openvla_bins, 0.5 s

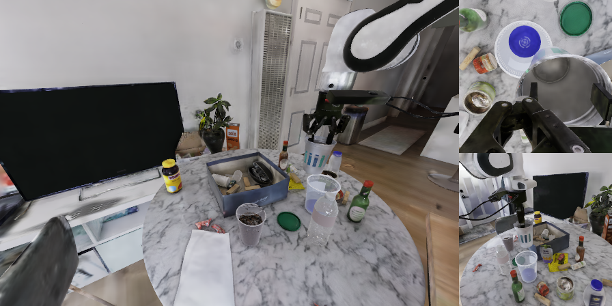R 311 -37 564, -1 89 45, -100 0 -2, 61. Camera 530, -3 -90 -44

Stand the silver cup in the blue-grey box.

113 128 132 128 129 128 178
